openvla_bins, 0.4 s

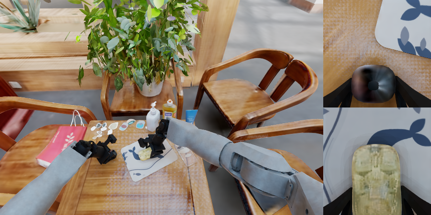R -66 247 884, -46 75 49, -41 -66 63, 59. L -276 258 879, 37 36 86, 67 53 -51, 50. Base. Camera 829, 0 -69 -72

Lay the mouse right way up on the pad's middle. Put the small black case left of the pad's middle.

130 127 131 129 130 128 212 128 128 128 128 128 128 184 128 128 128
